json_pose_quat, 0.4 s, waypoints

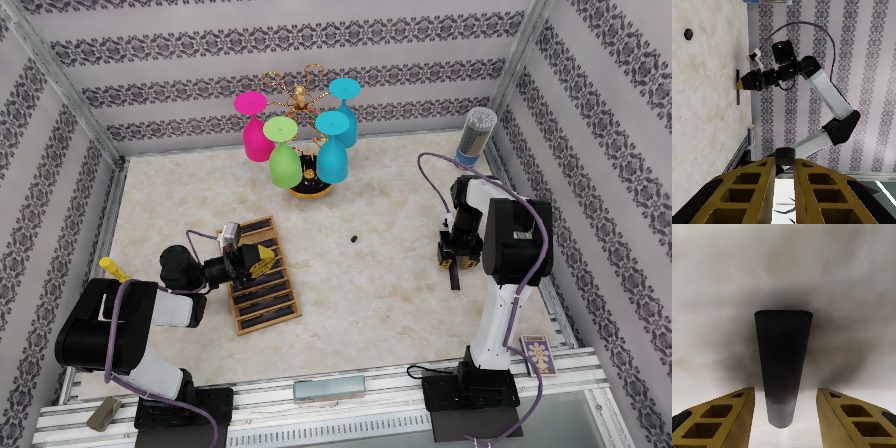R 302 -339 14, -30 2 -95, -9 -100 1, 38. L 269 113 173, 25 -97 0, 2 0 100, 10. Camera -127 -14 933, 53 -2 -85, -5 -100 0
{"right": {"position": [0.302, -0.339, 0.014], "rotation": [0.002, -0.988, 0.046, 0.150], "gripper": 0.038}, "left": {"position": [0.269, 0.113, 0.173], "rotation": [0.701, 0.703, 0.093, 0.082], "gripper": 0.010}}

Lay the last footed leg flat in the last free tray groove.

{"right": {"position": [0.302, -0.338, 0.014], "rotation": [0.005, -0.988, 0.049, 0.149], "gripper": 0.000}, "left": {"rotation": [0.702, 0.701, 0.096, 0.082], "gripper": 0.004}}
